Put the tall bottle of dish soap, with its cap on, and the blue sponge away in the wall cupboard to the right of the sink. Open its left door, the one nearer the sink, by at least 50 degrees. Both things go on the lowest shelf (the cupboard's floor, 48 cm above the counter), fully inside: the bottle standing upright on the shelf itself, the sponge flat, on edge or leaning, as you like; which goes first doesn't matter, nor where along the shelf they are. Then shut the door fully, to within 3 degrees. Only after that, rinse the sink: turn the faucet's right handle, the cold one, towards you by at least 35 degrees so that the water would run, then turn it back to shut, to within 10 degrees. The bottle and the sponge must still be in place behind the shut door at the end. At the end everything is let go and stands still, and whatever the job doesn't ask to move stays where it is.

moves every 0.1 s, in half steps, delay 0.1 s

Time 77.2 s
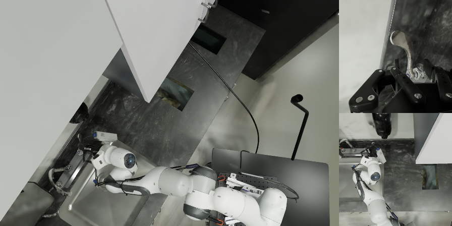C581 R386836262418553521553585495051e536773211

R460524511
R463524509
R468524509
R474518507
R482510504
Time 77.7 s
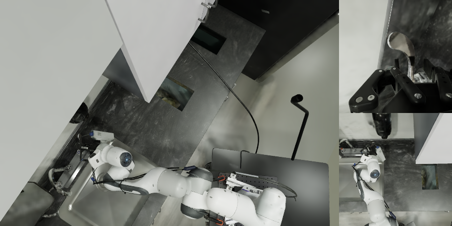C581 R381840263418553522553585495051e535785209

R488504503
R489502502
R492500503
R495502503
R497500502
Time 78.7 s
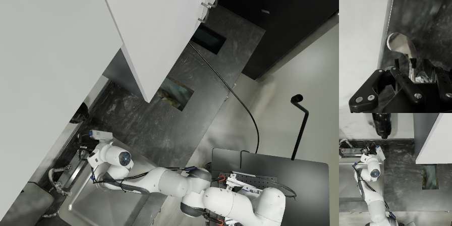C581 R379841263417551521552586495051e535794208

hold
hold
R502500499500500500460
R502500499500500500460
R502500499500500500460
R502500499500500500462
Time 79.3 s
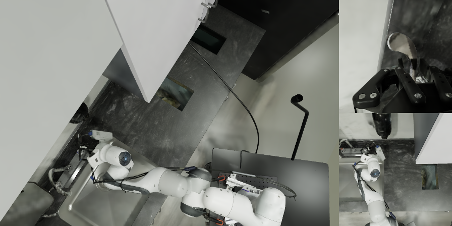C581 R379841263417551521552586495028e535793208

R507500500497510499472
R512500500496518500482
R519500497492530503483
R526498496488538503483
R529498494484544505483
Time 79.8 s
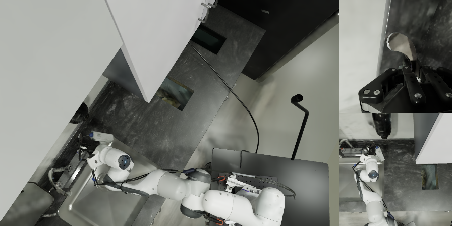C581 R380841264419551529551586490017e534791205

R532500491483546506490
R533500489481546507490
R534500486479546508490
R532500483480546510490
R529500482482544509490
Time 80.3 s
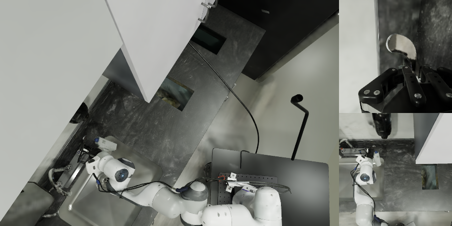C581 R384841262427551545543586472017e531787193

R524500485485538510490
R519500486486534509490
R514502489488526507490
R512502490490522506490
R510502494492516505490
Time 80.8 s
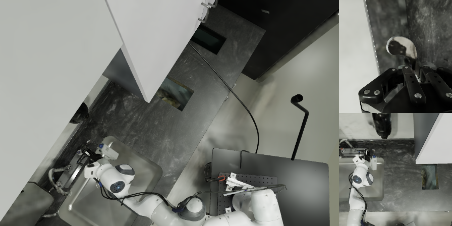C581 R387841260435551556534586461017e531787183

R507502496493510504490
R505502497495506503490
R505502497495506503490
R505502497495506503490
R504502500495504503490e500492496
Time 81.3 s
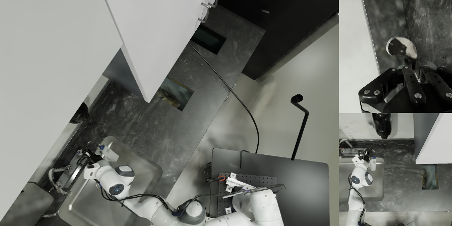C581 R388841260436551557531586459017e531788181

R504502500e500490500
hold
hold
hold
hold
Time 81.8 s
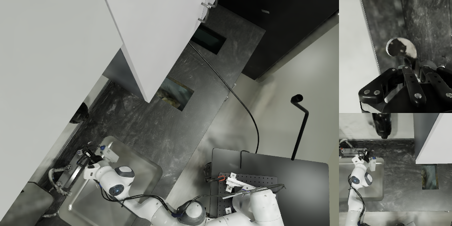C581 R388841259436551557530585457017e531788180

hold
hold
R502502503
R502502503
R499502506502490496490
R495502510506482494490
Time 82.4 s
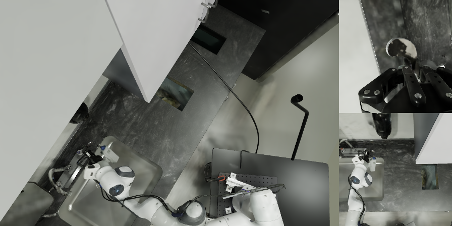C581 R388841259436551557529585457017e531787181

R490502514508470490490
R484502520511462488490
R478502521514456489490
R474502523515452490490
R470502524518452491490
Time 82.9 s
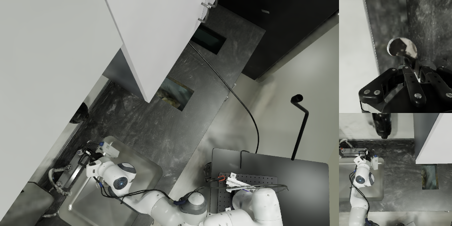C581 R387841260428552546540585466016e531782190

R467500523517452494490
R466500521518452496490
R464500518519452497490
R465500515519456500490
R466500514517460501490
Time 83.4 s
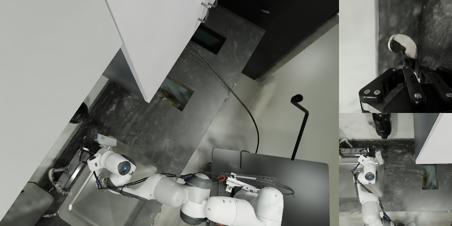C581 R383841262421554528551584483015e534782205

R468498513515468502490
R471498511514476503490
R478498509512484504490
R482498509511490507490
R486498509509494506490
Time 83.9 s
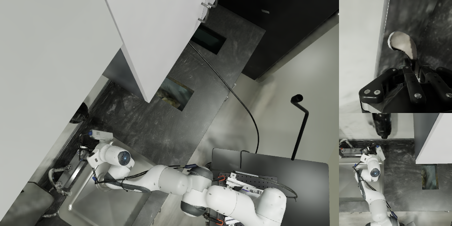C581 R380841262418554519554584494015e535787210

R488498507509496506490
R491498508508496505490
R491498508508496505490
R491498508508496505490
R493498507507496503490
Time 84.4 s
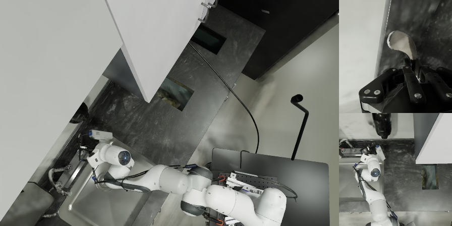C581 R380841262418554519554584495015e535789210

R493498507507496503490
R493498507505496504490
R493498507505496504490
R493498507507498503490
R493498507507498503490
R493498507507498503490
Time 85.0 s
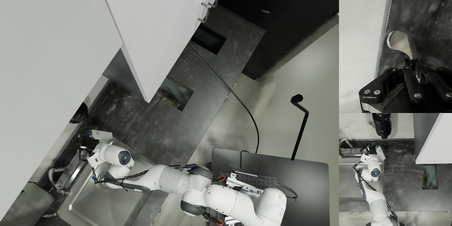C581 R380841262418553519554584495015e535790210

R493498507507498503490
R493498507507498503531
R493498507507498503531
R495496508507498503531
R502500518507498503521
R510496531507500503512
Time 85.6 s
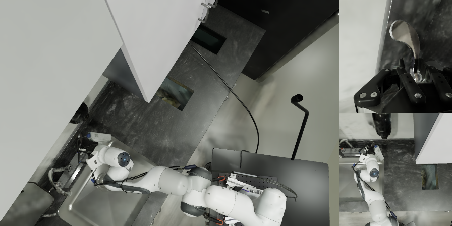C581 R378841259417553517553585495044e535790209

R513494532507500503500
R517492532508500502500
R522488531507500500500
R524484530509500499500
R526478531509500499500
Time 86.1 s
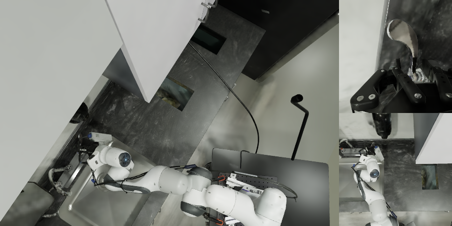C581 R379841259416552517552585495046e535788210

R531474530509500499500
R535472530506502499500
R545464531506502499500
R555456531508502497500
R577436529508502497500
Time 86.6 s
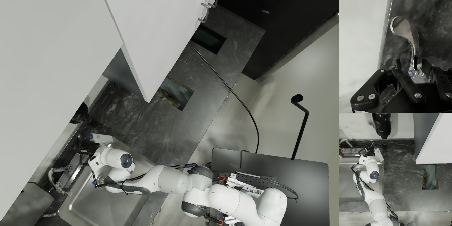C581 R381838257415551517551586495046e537778212

R597420527507502496500
R611406522508502495500
R622400521507500493500
R615414522508502490500
R606434526508502490500
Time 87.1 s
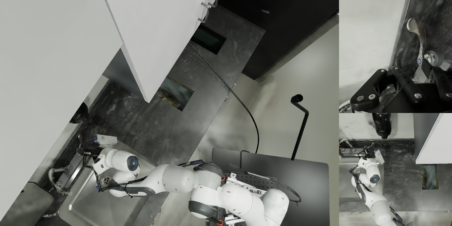C581 R391821254415549516549587495046e543758216

R585462534509504492500
R565484540507506496500
R550498546507506496500
R538500549506506499500
R531496554506506499500
